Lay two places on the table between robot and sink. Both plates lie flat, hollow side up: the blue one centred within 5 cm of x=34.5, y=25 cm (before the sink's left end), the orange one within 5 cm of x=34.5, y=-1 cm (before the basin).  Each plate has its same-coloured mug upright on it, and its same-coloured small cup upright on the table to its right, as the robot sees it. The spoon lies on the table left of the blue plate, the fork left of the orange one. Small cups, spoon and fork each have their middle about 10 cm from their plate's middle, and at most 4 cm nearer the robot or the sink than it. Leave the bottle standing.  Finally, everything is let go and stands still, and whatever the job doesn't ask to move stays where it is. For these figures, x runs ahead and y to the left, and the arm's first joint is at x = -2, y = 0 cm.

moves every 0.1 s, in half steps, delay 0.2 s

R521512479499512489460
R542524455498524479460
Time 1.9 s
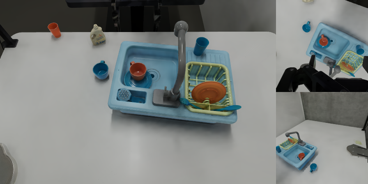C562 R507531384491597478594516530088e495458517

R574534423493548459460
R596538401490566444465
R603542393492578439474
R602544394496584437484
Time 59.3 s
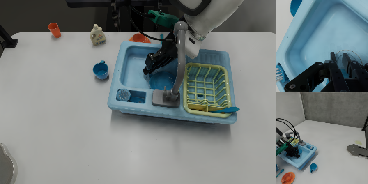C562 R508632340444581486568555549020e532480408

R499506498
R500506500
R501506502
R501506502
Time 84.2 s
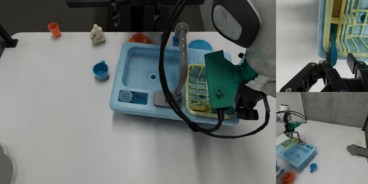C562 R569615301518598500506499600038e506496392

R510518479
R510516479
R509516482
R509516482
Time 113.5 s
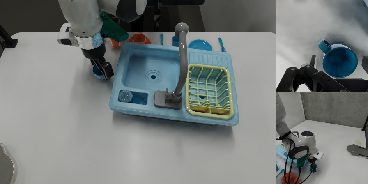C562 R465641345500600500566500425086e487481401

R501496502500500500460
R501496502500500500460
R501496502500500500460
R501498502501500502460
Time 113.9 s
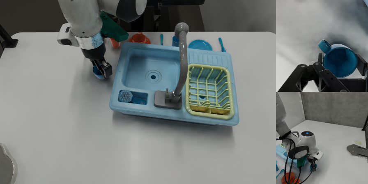C562 R465641345500600500566500425060e487481401

R501498502501500502460
R501498502501500502460
R501498502501500502460
hold
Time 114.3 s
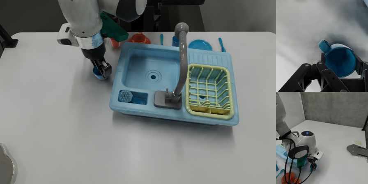C562 R465641345500600500566500425054e487480401

hold
hold
R497498504
R498474505
R502448508
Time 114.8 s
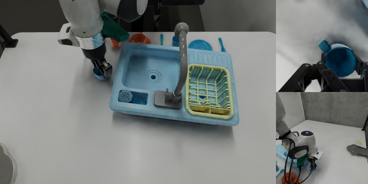C562 R465641345500600500567500426054e487480401

R516404519
R532368533
R553344549
R571336563
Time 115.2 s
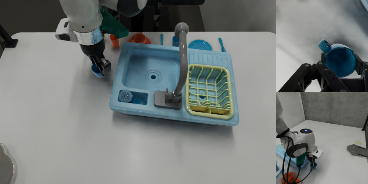C562 R465635345498600499566501425054e490475404

R592344573
R604356580
R623382582
R633402579
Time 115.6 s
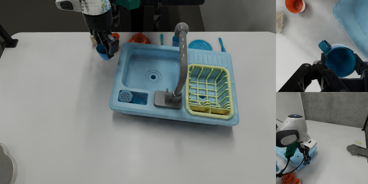C562 R475613351499600499566500425054e497460419

R644436574
R647460568
R648492561
R648514552
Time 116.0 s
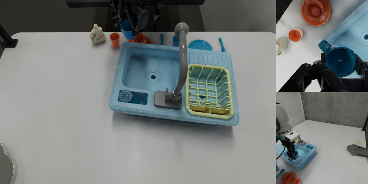C562 R496600361500600500566500425054e501449437

R645536540
R642552530
R638570521
R638584517
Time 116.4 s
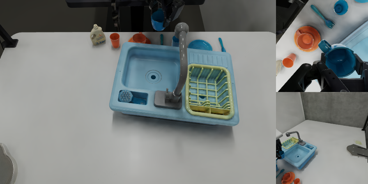C562 R520601370500600501566500425054e507448441

R636598513
R639606507
R633608503
R627608500
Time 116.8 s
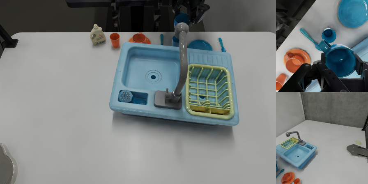C562 R540611376499600500567500426054e516452435

R606598497
R589588494
R567574491
R553566490
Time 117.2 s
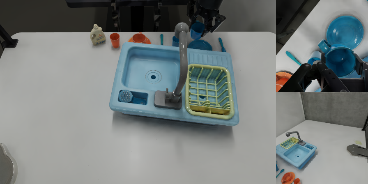C562 R556623380499600500567501426054e529460428

R538548486
R526534485
R520522486
R518516487
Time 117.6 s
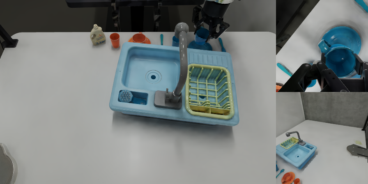C562 R562630381498600500567501426054e536466424

R517512489
R513512491
R509510496
R503508496
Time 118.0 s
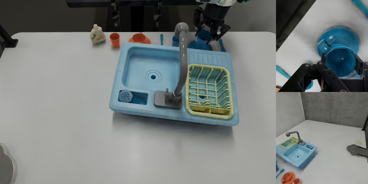C562 R564631379499600500567501425054e537468423

R499504498
hold
hold
R498496501
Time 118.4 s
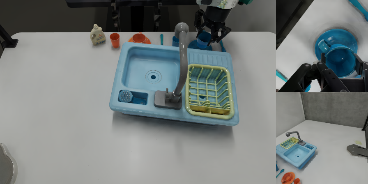C562 R565633379499600500566501425054e537469422

R501496502
R501496502
R501496502
R498496501
R498496501
R498496501
R499512498
R498526496
R498536496
R499542498
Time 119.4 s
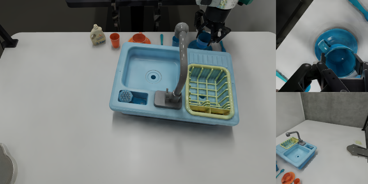C562 R565633379499600500566501425054e537469421

R501544497
R502540495
R502532495
R502522495
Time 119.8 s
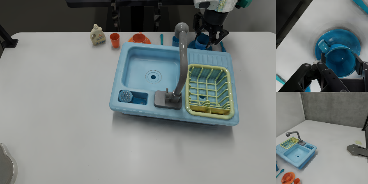C562 R564637379499600500566501425054e538472420

R502516495
R503512496
R501510497
R501510497
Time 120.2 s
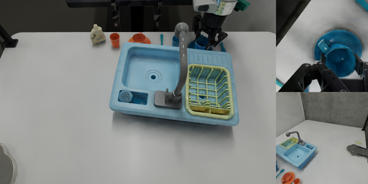C562 R564639379499600500566501425054e539474418

R501510497
R501508497
R500506500
hold
hold
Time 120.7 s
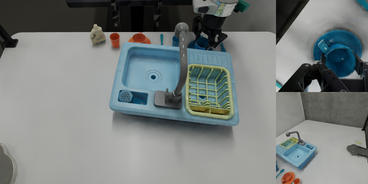C562 R564640378499600500566501425054e540475418

hold
R500502500499500498534
R500502500499500498534
R498502501500500500534
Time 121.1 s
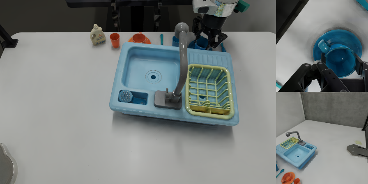C562 R565640378499600500566501425054e540475417

R498500501500500500527
R500472500500500500518
R501446497500498500509
R481404498500482500500
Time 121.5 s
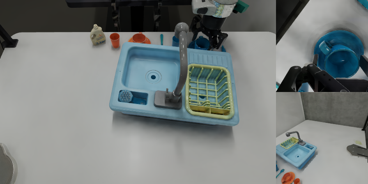C562 R564641379500600500566500425083e539475417

R460370500501464502500
R427340505502442504500
R402324510502428504500
R389326515502422504500
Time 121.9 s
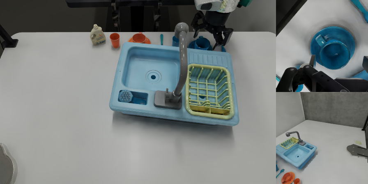C562 R565632376501600499574499433088e535469421

R385336521502424504500
R401360526502436504500
R418384529502448504500
R439408530500460504500
